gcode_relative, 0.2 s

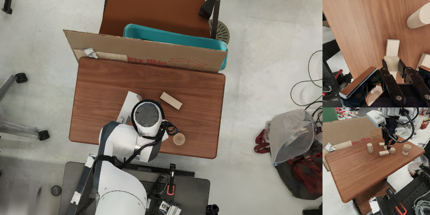R 549 1 64, -3 -1 -100, 98 -20 -3, 28. Camera 546 -41 1333, 4 1 -100, 17 -99 0

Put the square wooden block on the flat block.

G91 G1 X0.3 Y-0.9 Z-8.3 A0.0 B-0.2 C-0.2 S0.0
